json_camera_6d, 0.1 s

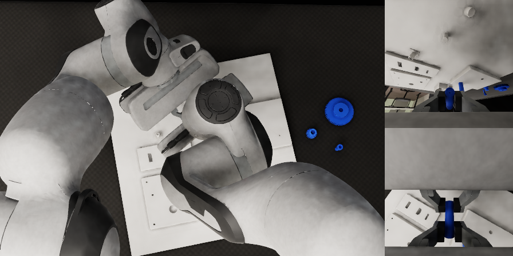R 15 -9 1052, -8 11 99, 76 -63 13, 13. L -7 -32 1065, 48 69 54, 76 -63 13, 13. Camera 1121, 0 -21 -98
{"right": {"position": [0.015, -0.009, 1.052], "rotation": [-0.641, -0.767, 0.028, 0.763, -0.632, 0.133], "gripper": 0.013}, "left": {"position": [-0.007, -0.032, 1.065], "rotation": [-0.430, -0.349, 0.832, 0.765, -0.631, 0.131], "gripper": 0.013}}

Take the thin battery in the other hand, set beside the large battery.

{"right": {"position": [0.015, -0.009, 1.052], "rotation": [-0.641, -0.767, 0.027, 0.763, -0.632, 0.133], "gripper": 0.000}, "left": {"position": [-0.007, -0.032, 1.065], "rotation": [-0.430, -0.348, 0.833, 0.766, -0.630, 0.132], "gripper": 0.006}}
